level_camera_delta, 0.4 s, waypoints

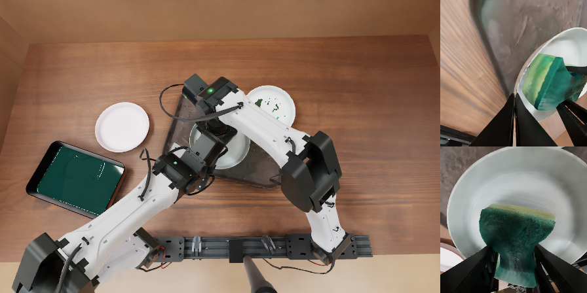R -24 700 251, -6 100 -4, 71 1 -70, 46. L -51 698 169, 14 94 32, 44 -35 83, 3. Camera 794, -1 95 31, 100 1 0

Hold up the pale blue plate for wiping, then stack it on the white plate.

R520507494498528495495 L504501497498502498497
